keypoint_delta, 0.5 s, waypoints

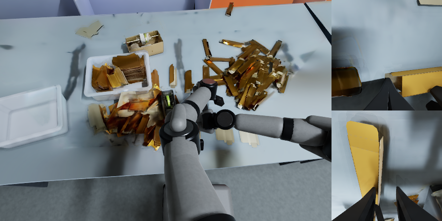R 126 728 279, -1 95 31, -100 0 -3, 26. L 148 745 340, 0 97 -26, 0 -26 -97, 0. Camera 757, 0 90 43, 100 0 0

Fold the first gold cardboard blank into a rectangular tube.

R507498498518500500482500500 L498501499500501501500501501
